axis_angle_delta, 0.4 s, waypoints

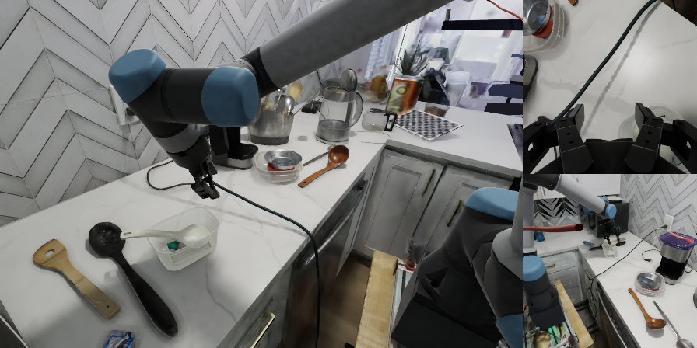R 515 179 156, 6 -47 -88, -69 61 -38, 58. Camera 143 507 472, 50 -70 -52, -80 -60 3

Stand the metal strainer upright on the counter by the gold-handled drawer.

position: 4.3 -14.5 -2.0; rotation: -0.21 -0.36 -0.91 28.7; gripper: 5.8
